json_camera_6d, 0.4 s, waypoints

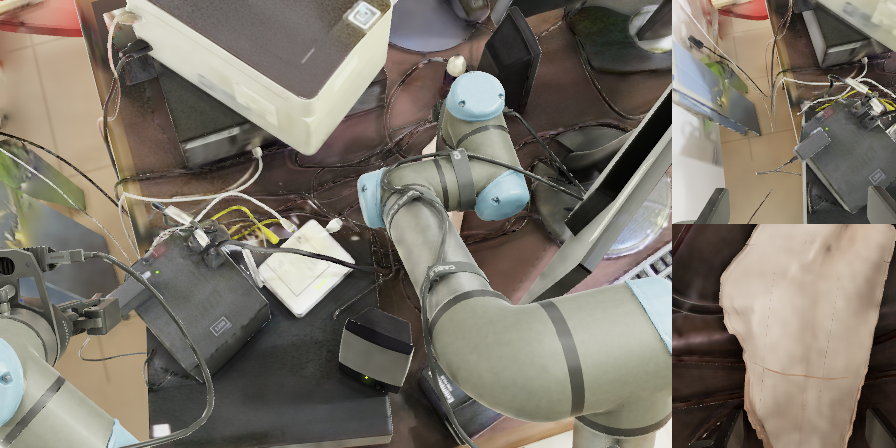R 185 -38 1558, 0 42 91, 100 5 -2, 80. L -310 93 1066, -5 -14 99, 99 -11 4, 88. Camera 1461, 0 -34 -94
{"right": {"position": [0.185, -0.038, 1.558], "rotation": [0.056, -0.905, 0.421, 0.998, 0.051, -0.022], "gripper": 0.080}, "left": {"position": [-0.310, 0.093, 1.066], "rotation": [-0.099, -0.984, -0.145, 0.994, -0.106, 0.035], "gripper": 0.088}}

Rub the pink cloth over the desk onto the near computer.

{"right": {"position": [0.185, -0.037, 1.561], "rotation": [0.056, -0.906, 0.419, 0.998, 0.051, -0.022], "gripper": 0.079}, "left": {"position": [-0.310, 0.093, 1.066], "rotation": [-0.099, -0.984, -0.146, 0.994, -0.106, 0.035], "gripper": 0.088}}
